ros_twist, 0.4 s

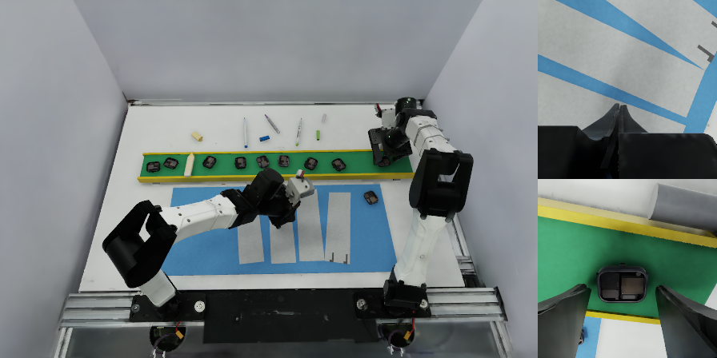R 455 -363 59, 32 4 -95, 16 -99 1, 59. L 233 -42 89, 20 -72 -66, -91 -39 14, 0. Camera -162 26 962, 52 0 -86, -1 -100 -1

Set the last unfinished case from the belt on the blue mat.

right_twist: {linear: {x: 0.000, y: 0.003, z: -0.003}, angular: {x: 0.00, y: 0.01, z: 0.01}}
right_gripper: {position: 0.053}
left_twist: {linear: {x: 0.000, y: 0.000, z: 0.000}, angular: {x: 0.00, y: 0.00, z: 0.00}}
left_gripper: {position: 0.000}
